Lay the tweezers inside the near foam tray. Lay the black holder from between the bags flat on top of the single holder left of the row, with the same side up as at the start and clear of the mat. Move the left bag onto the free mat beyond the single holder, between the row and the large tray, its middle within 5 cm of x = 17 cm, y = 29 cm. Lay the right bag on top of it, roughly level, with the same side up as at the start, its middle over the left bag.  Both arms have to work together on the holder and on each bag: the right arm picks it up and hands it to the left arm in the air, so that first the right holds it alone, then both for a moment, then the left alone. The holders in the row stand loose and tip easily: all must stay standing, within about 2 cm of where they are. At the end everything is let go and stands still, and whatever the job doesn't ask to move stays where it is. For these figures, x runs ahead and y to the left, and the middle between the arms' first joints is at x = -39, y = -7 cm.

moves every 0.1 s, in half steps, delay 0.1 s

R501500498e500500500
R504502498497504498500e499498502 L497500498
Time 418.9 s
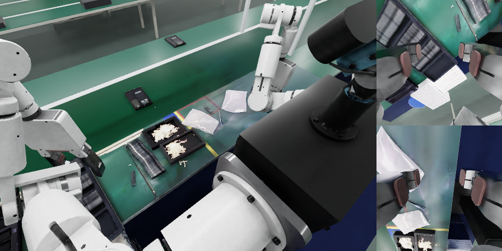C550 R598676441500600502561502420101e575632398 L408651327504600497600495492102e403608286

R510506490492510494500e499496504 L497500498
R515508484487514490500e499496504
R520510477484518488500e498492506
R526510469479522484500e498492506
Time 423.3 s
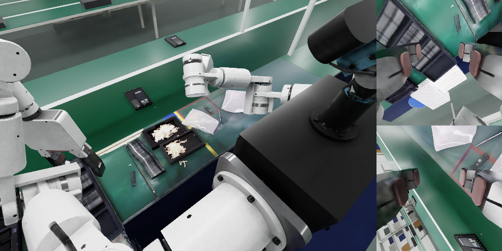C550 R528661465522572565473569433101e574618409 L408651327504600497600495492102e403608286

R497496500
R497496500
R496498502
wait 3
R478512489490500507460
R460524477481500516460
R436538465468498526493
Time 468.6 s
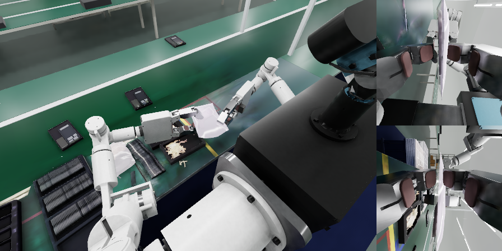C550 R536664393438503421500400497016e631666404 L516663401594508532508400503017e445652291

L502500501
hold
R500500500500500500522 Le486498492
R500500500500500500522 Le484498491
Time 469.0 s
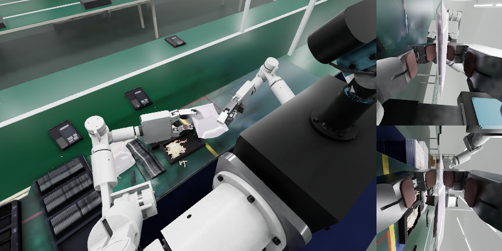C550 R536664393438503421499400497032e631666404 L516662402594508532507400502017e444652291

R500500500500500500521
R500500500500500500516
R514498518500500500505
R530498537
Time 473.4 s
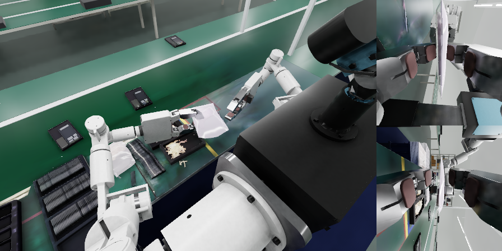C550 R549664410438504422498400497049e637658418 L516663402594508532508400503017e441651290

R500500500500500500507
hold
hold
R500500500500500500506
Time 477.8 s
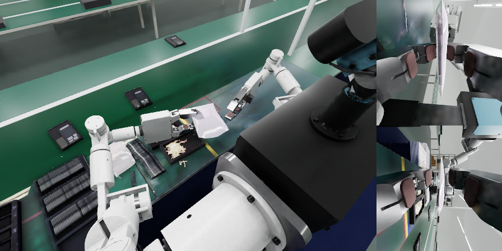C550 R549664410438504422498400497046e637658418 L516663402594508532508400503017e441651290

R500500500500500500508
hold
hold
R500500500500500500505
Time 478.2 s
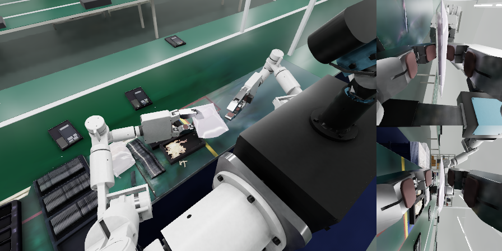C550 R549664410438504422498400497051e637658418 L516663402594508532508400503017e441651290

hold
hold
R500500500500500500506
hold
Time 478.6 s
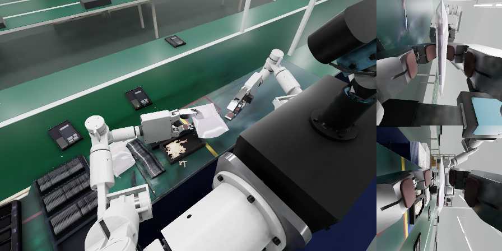C550 R549664410438504422498400497049e637658418 L516663402594508532508400503017e441651290

hold
R500500500500500500505
hold
hold
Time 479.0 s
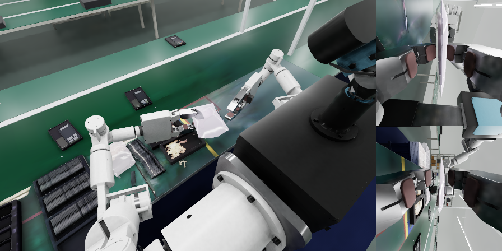C550 R549664410438504422498400497049e637658418 L516663402594508532508400503017e441651290

R500500500500500500505
hold
hold
R500500500500500500505
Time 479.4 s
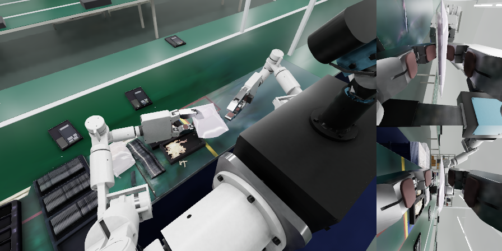C550 R549664410438504422498400497052e637658418 L516663402594508532508400503017e441651290

hold
hold
R500500500500500500505
hold
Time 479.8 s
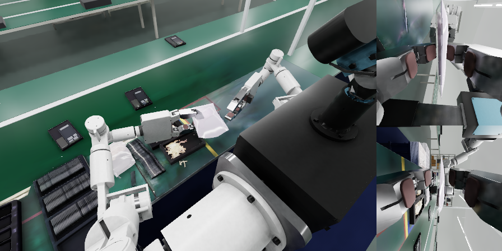C550 R549664410438504422498400497048e637658418 L516663402594508532508400503017e441651290

hold
hold
hold
R500500500500500500505
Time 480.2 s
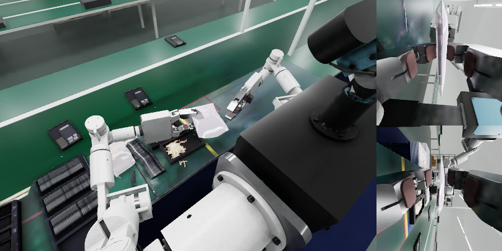C550 R549664410438504422498400497050e637658418 L516663402594508532508400503017e441651290

hold
hold
R500500500500500500506
hold
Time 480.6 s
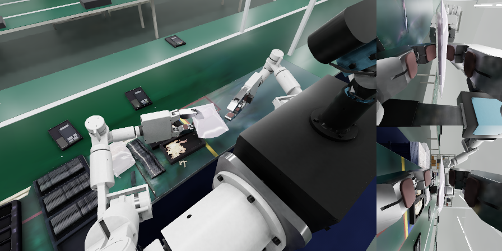C550 R549664410438504422498400497052e637658418 L516663402594508532508400503017e441651290

hold
R500500500500500500505
hold
hold
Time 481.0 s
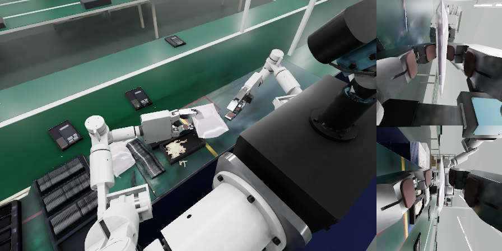C550 R549664410438504422498400497047e637658418 L516663402594508532508400503017e441651290

R500500500500500500506
hold
hold
R500500500500500500505
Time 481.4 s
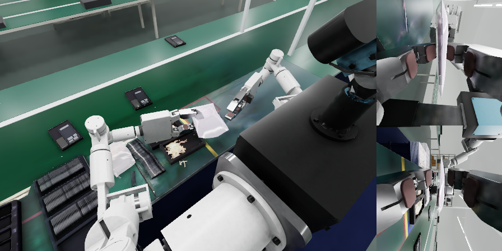C550 R549664410438504422498400497050e637658418 L516663402594508532508400503017e441651290

hold
hold
R500500500500500500505
hold
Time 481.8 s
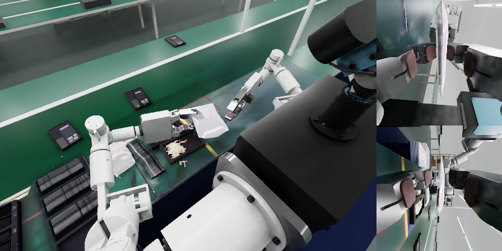C550 R549664410438504422498400497052e637658418 L516663402594508532508400503017e441651290

hold
R500500500500500500505
hold
hold
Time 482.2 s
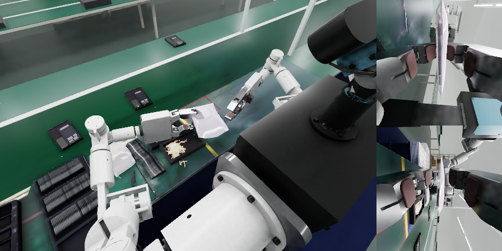C550 R549664410438504422498400497049e637658418 L516663402594508532508400503017e441651290

R500500500500500500506
hold
hold
R500502500500500500506
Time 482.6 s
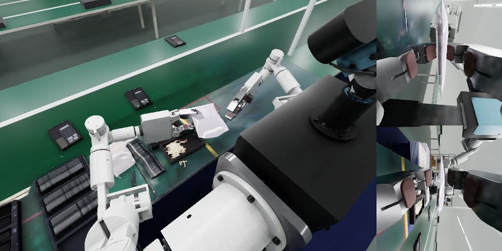C550 R549664410438504422498400497054e637658418 L516663402594508532508400503017e441651290

hold
hold
R500500500500500500507
hold
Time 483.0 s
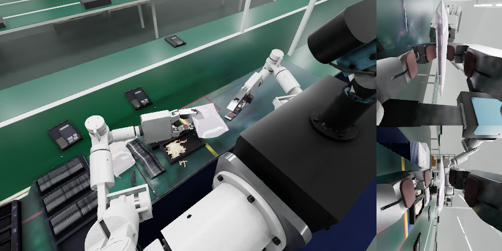C550 R549664410438504422498400497051e637658418 L516663402594508532508400503017e441651290

hold
R500500500500500500507
hold
hold
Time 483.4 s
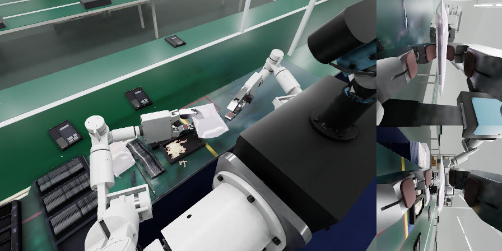C550 R549664410438504422498400497046e637658418 L516663402594508532508400503017e441651290

R500500500500500500506
hold
hold
R500500500500500500508
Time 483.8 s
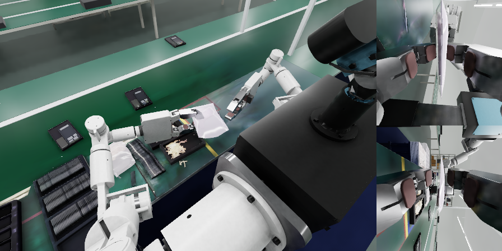C550 R549664410438504422498400497053e637658418 L516663402594508532508400503017e441651290

hold
hold
R500500500500500500507
hold
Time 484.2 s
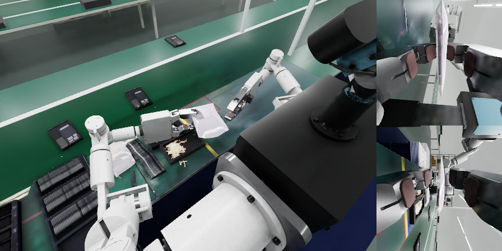C550 R549664410438504422498400497052e637658418 L516663402594508532508400503017e441651290

hold
R500500500500500500506
hold
hold
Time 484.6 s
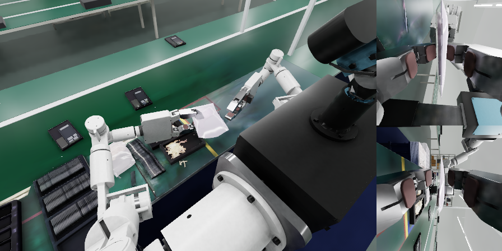C550 R549664410438504422498400497048e637658418 L516663402594508532508400503017e441651290

R500500500500500500505
hold
hold
R500500500500500500505
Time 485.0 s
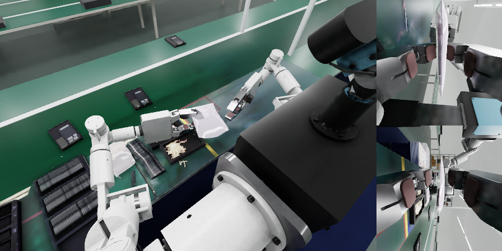C550 R549664410438504422498400497053e637658418 L516663402594508532508400503017e441651290

hold
hold
R500500500500500500505
hold
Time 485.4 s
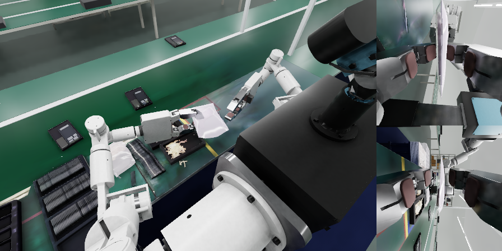C550 R549664410438504422498400497048e637658418 L516663402594508532508400503017e441651290

hold
R500500500500500500505
hold
hold
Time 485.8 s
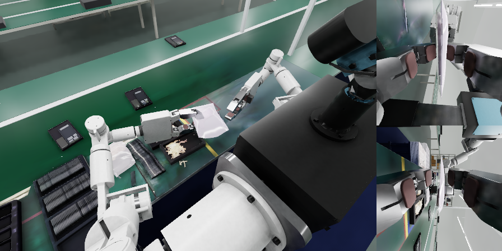C550 R549664410438504422498400497049e637658418 L516663402594508532508400503017e441651290

hold
hold
hold
R500500500500500500505
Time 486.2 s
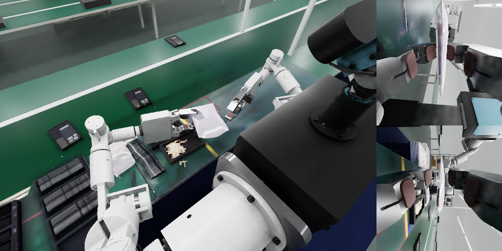C550 R549664410438504422498400497051e637658418 L516663402594508532508400503017e441651290

hold
hold
hold
hold
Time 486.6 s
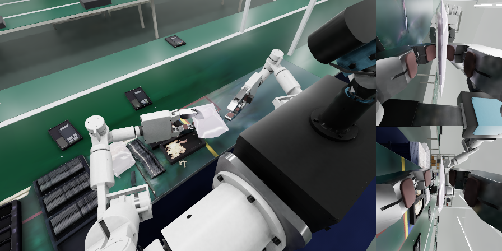C550 R549664410438504422498400497051e637658418 L516663402594508532508400503017e441651290

hold
hold
hold
hold
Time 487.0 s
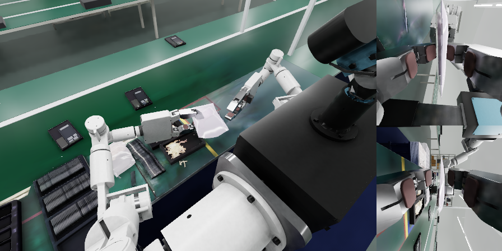C550 R549664410438504422498400497050e637658418 L516663402594508532508400503017e441651290

hold
hold
hold
hold
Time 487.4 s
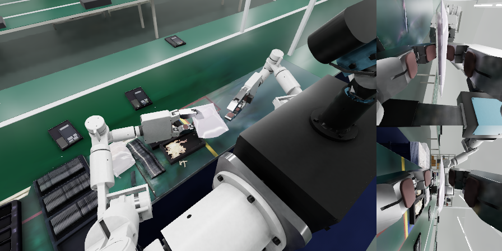C550 R549664410438504422498400497053e637658418 L516663402594508532508400503017e441651290

hold
hold
hold
hold
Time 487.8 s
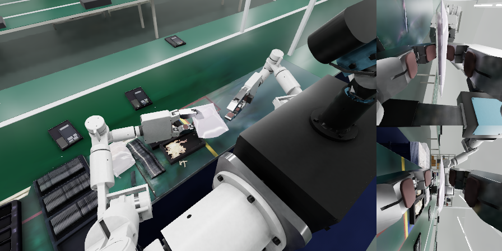C550 R549664410438504422498400497048e637658418 L516663402594508532508400503017e441651290

hold
hold
R500504507492508501500 L474500491498496503500
R499506512484514501505 L449500482496492505500
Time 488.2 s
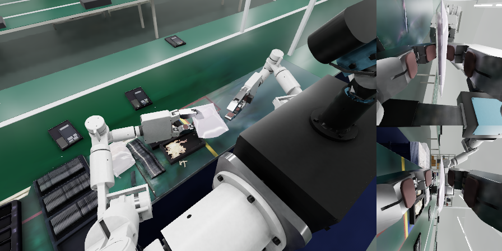C550 R549664410437503422498400498049e638659417 L515663401594509532508400503017e440652289

R501514518470524497505 L413502470495486506500
R501518526457534498500 L387502460493480510500
R503524530450542497500 L371504456493478512500
R502526534447546498500 L368504453494480511500
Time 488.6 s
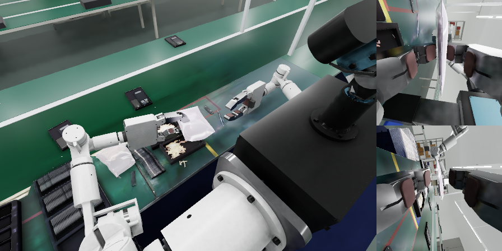C550 R548667416420483442500404528053e646667402 L492662394588517544514401509017e432654274

R503528532446546499500 L366502455494480511500
R502528531444546498500 L365502454492478511500
R500500500500500500505 L500500500500500500500
R500500500500500500500 L500500500500500500500
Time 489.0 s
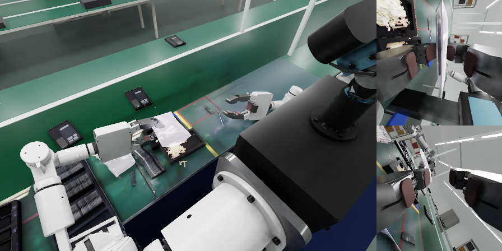C550 R549665421412471463513409540052e652673384 L472663388582523553518403514017e425654261

R494500508495506496500 L471496488497494500500
R499496494 L479502494
R501498496
R500500500500500500506
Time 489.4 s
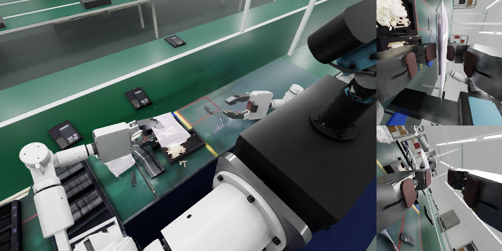C550 R548665422411472464512409540052e652673384 L470663386581524554518403515017e425654261

hold
hold
R500500500500500500507
hold
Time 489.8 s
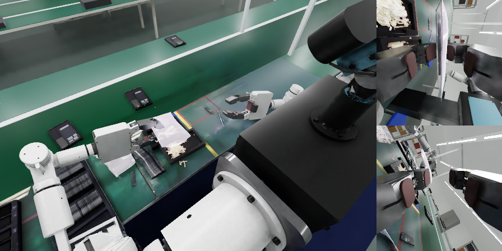C550 R548665422411472464512409540052e652673384 L470663386581524554518403515017e425654261

hold
R500500500500500500506
hold
hold
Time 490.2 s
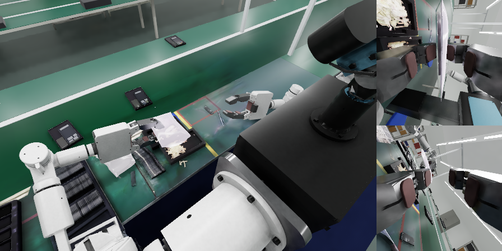C550 R548665422411472464512409540050e652673384 L470663386581524554518403515017e425654261

R500500500500500500506
hold
hold
R500500500500500500506
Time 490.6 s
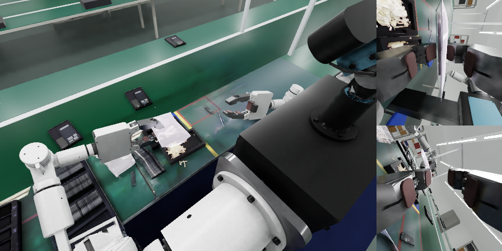C550 R548665422411472464512409540052e652673384 L470663386581524554518403515017e425654261

hold
hold
R500500500500500500506
hold
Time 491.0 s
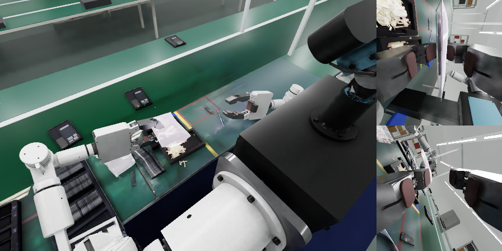C550 R548665422411472464512409540053e652673384 L470663386581524554518403515017e425654261

hold
R500500500500500500506
hold
hold
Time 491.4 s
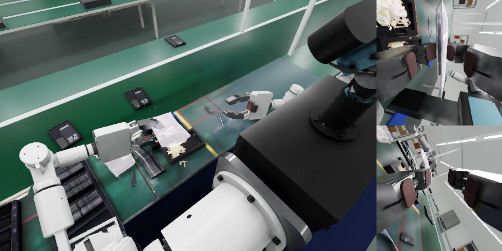C550 R548665422411472464512409540050e652673384 L470663386581524554518403515017e425654261

R500500500500500500506
hold
hold
R500500500500500500505
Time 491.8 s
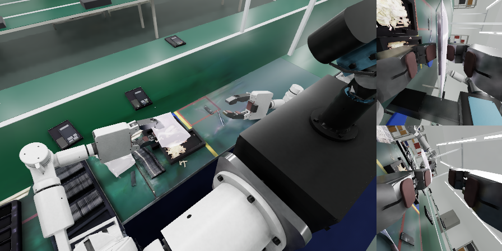C550 R548665422411472464512409540053e652673384 L470663386581524554518403515017e425654261

hold
hold
R500500500500500500505
hold
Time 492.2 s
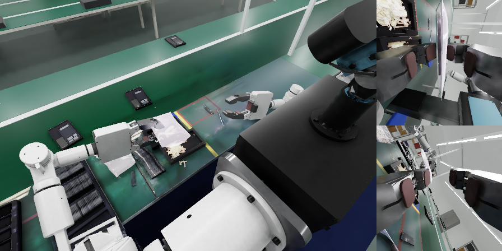C550 R548665422411472464512409540053e652673384 L470663386581524554518403515017e425654261

hold
R500500500500500500505
hold
hold
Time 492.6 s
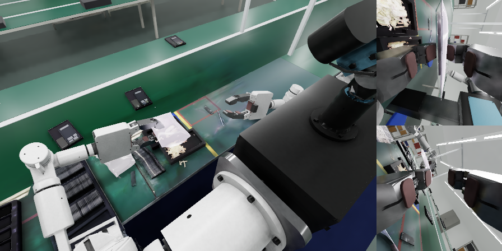C550 R548665422411472464512409540052e652673384 L470663386581524554518403515017e425654261

R500500500500500500505
hold
hold
hold
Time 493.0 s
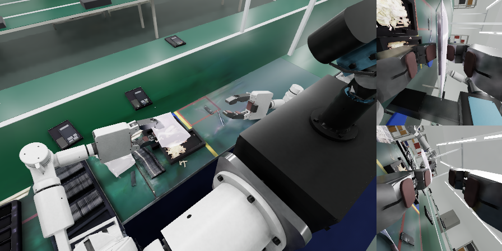C550 R548665422411472464512409540054e652673384 L470663386581524554518403515017e425654261

hold
hold
hold
hold
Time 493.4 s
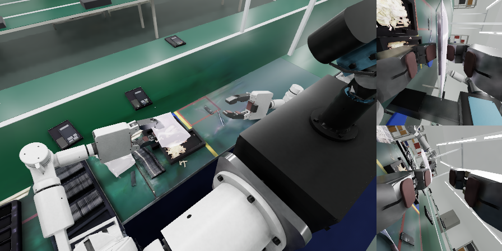C550 R548665422411472464512409540049e652673384 L470663386581524554518403515017e425654261

R500500500500500500505
hold
hold
R500500500500500500505
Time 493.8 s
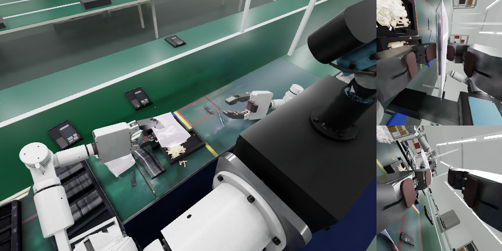C550 R548665422411472464512409540056e652673384 L470663386581524554518403515017e425654261

hold
hold
R500500500500500500506
hold
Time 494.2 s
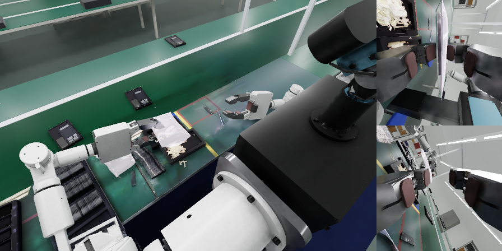C550 R548665422411472464512409540054e652673384 L470663386581524554518403515017e425654261

hold
R500500500500500500507
hold
hold
